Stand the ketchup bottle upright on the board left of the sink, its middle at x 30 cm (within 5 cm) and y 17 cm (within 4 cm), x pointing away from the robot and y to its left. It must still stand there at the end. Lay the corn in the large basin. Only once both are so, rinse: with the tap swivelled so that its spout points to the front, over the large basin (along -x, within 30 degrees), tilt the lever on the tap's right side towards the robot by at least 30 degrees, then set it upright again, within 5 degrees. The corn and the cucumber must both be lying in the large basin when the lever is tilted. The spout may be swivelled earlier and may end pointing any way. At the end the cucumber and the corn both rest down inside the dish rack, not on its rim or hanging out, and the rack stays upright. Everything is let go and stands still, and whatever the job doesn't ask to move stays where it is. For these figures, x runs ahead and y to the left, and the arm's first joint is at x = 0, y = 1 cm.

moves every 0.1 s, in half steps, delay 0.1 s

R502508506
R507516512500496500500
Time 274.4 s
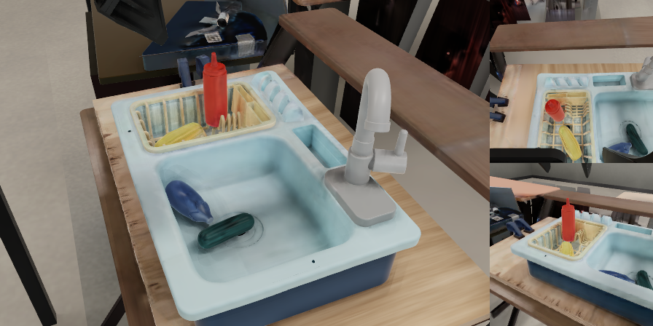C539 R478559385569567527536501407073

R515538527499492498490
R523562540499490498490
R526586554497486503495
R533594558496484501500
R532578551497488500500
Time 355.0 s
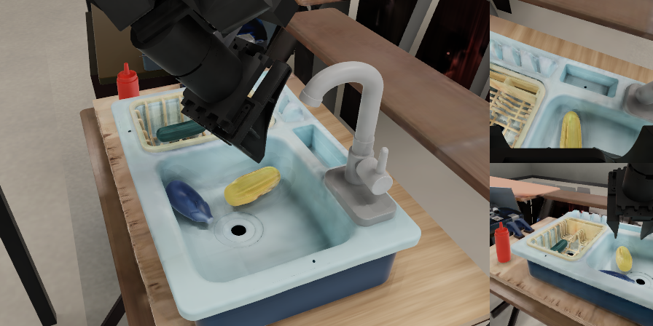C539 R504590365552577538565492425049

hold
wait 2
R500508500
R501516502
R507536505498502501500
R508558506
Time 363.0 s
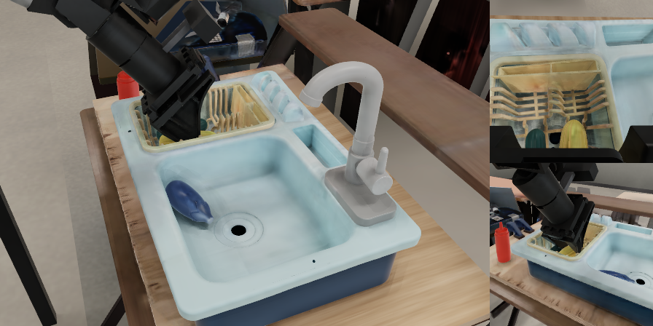C539 R486604387565576505524486404039

hold
R496504501
R494500499
R493494498
R490476498
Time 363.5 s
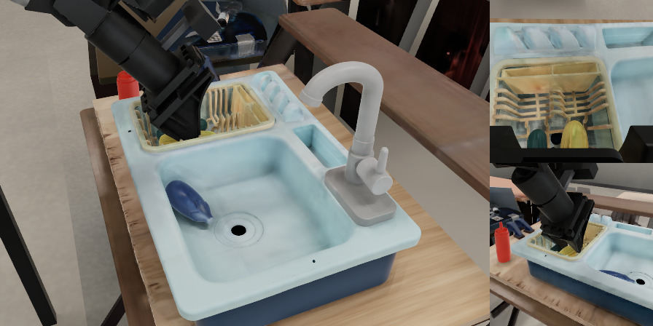C539 R486603387565576506524487404039

R486460499
R480438498
R480418501
R472406497497500503513
R461406494497502505513
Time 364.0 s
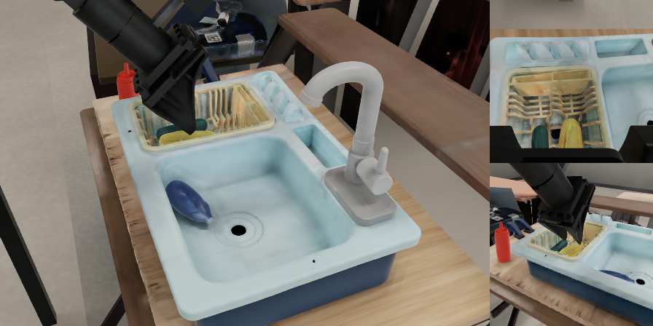C539 R485593387567574507524488404042

R449420488494502508529
R443432485493502511520
R449454483492502512512
R456466482492504512500
R467482486492504509500
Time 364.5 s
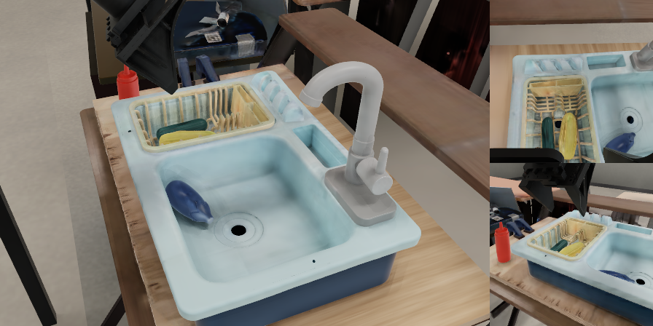C539 R479577386567573509525488404075

R475490489494504508500
R482494494495504507500
R489494496495502504500
R493492498
R494490499
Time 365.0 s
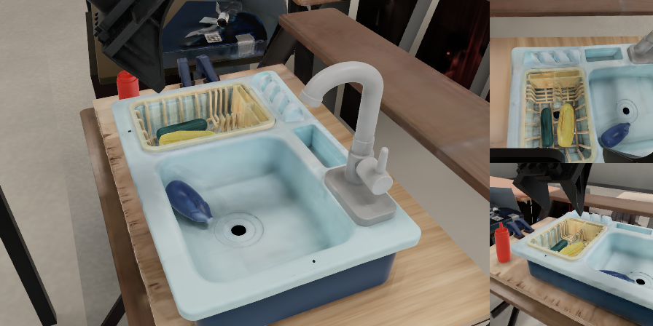C539 R476576385565576507525487404075

R494490499
R496492501
R497496500
hold
hold
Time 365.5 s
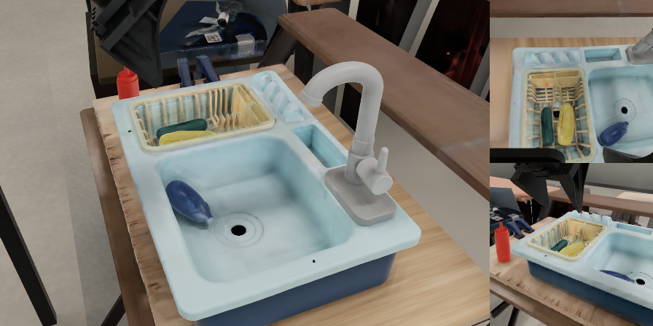C539 R475575385565576506525486404075

hold
hold
hold
hold
hold
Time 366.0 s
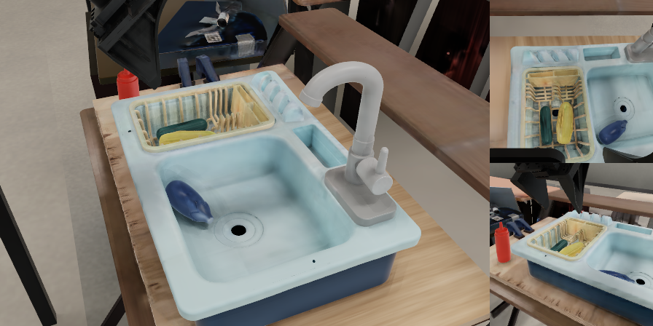C539 R475575384565576505524486404075

hold
hold
hold
hold
hold
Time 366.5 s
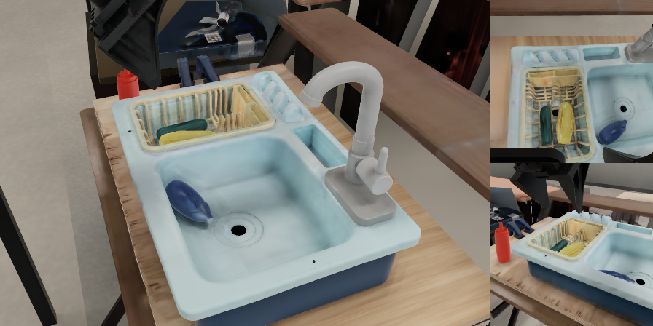C539 R475575384565576505524486404075

hold
hold
hold
hold
hold
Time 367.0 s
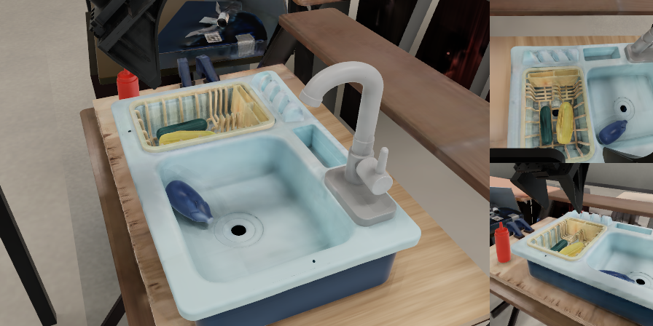C539 R475575384565576505524486404075

done
